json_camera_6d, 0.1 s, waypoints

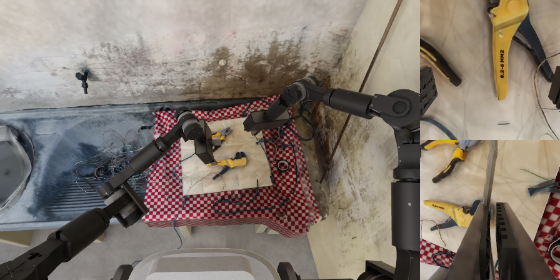R 169 -32 1165, -27 37 89, 93 -14 33, 5. L 13 54 1212, 35 48 81, 7 85 -53, 79. Camera 1285, -2 -45 -89
{"right": {"position": [0.169, -0.032, 1.165], "rotation": [-0.244, -0.920, 0.305, 0.932, -0.136, 0.335], "gripper": 0.005}, "left": {"position": [0.013, 0.054, 1.212], "rotation": [0.935, -0.241, -0.260, 0.071, 0.845, -0.530], "gripper": 0.079}}

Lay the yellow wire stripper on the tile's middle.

{"right": {"position": [0.170, -0.033, 1.165], "rotation": [-0.246, -0.920, 0.305, 0.932, -0.139, 0.334], "gripper": 0.000}, "left": {"position": [0.025, 0.071, 1.212], "rotation": [0.945, -0.206, -0.253, 0.037, 0.838, -0.544], "gripper": 0.080}}
